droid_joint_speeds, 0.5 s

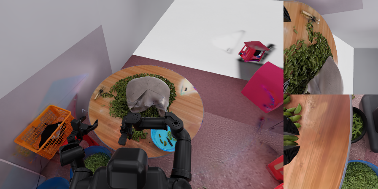R joints 86 -167 -76 -95 2 2 76, 388 66 68, 1 1 -100, 18 98 1, 19. L joints -2 11 28 -148 -1 70 -45, 475 332 228, 93 -25 -25, -26 -96 -1, 94. Camera -78 -67 1147, 65 2 -76, 2 -100 -1

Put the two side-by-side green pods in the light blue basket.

[-0.14, 0.43, -0.02, -0.28, -0.04, -0.16, 0.06, 0.83, 0.00, 0.00, 0.00, 0.00, 0.00, 0.00, 0.00, 0.00]
